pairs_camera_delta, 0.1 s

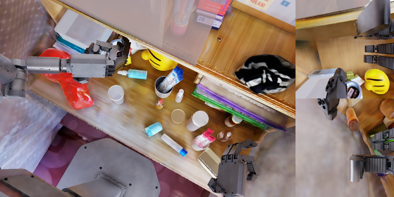R 357 263 922, 76 22 61, -36 92 13, 124, tips -60 -28 152, -102 -169 146, -78 -189 142, -6 -90 64. L -144 -183 862, 0 -82 58, 96 -15 -21, 69, tips -58 73 136, -71 149 128, -49 176 130, -11 105 33. Camera 1093, 0 -26 -97

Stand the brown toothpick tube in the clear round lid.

R: position x=-2 y=-2 z=+1 rotation rx=+0.2 ry=-0.6 rz=-0.3 grip=-1 thumb thumb_x=+0 thumb_y=+0 thumb_z=+0 index index_x=+0 index_y=-1 index_z=+0 middle middle_x=-1 middle_y=-1 middle_z=+0 ring ring_x=+0 ring_y=+0 ring_z=+0 | L: grip=+2 thumb thumb_x=+0 thumb_y=+0 thumb_z=+0 index index_x=+0 index_y=-1 index_z=+0 middle middle_x=+0 middle_y=+0 middle_z=+0 ring ring_x=+0 ring_y=+0 ring_z=+0
